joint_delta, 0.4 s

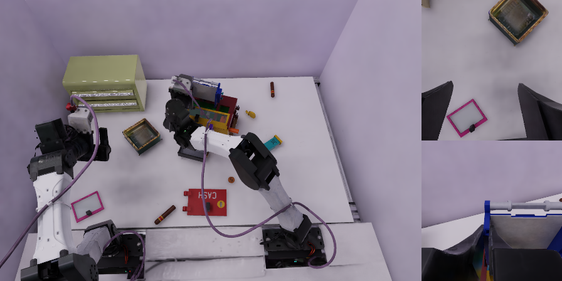R joints 50 134 104 43 67 -10, 498 37 240, 95 -30 9, -30 -95 -3, 7. L joints 16 57 58 -45 17 15, 268 343 217, 74 -9 -67, -12 -99 0, 86. Camera -156 -6 958, 51 -3 -86, -4 -100 1

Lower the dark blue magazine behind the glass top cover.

R502518505496501497493 L500500500500500500501
